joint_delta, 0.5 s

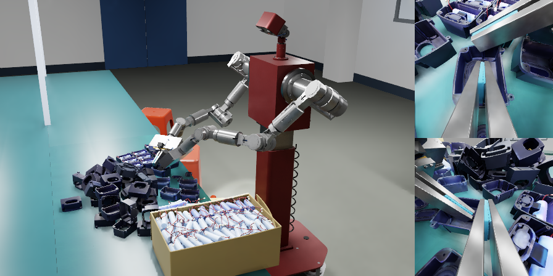R joints 125 -78 53 54 -91 28 -67, 545 -137 44, 62 68 -38, 74 -67 0, 0. L joints -124 -114 150 -48 -11 40 -11, 525 -106 25, 43 -57 -70, -79 -61 1, 0. Camera 943 1681 840, -32 -88 -34, -94 34 0

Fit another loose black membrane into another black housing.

R506508492512484502531500 L485498496494491523501500
